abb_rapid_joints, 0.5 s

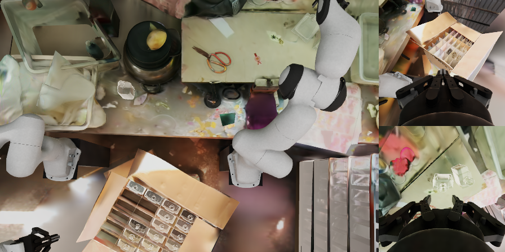R joints -33 31 13 -63 -2 84 -26, 617 -723 371, -10 13 -99, -63 -77 -4, 60. L joints -95 -78 -66 -145 -39 105 -100, -360 335 301, 13 -50 -85, -97 -26 0, 1. Camera -89 -187 1456, 17 1 -99, 4 -100 0
T_ROB_R: MoveAbsJ [-32.5,30.5,13.0,-62.6,-1.5,84.0,-26.4], vmax, fine, tool0;
T_ROB_R: g_MoveTo 59.7;
T_ROB_L: MoveAbsJ [-95.5,-78.4,-66.0,-145.0,-38.6,105.4,-99.7], vmax, fine, tool0;
T_ROB_L: g_MoveTo 1.4;

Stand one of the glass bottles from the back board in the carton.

T_ROB_R: MoveAbsJ [-31.8,32.6,12.9,-59.4,-2.9,82.4,-26.2], vmax, fine, tool0;
T_ROB_R: g_MoveTo 59.8;
T_ROB_L: g_MoveTo 0.2;
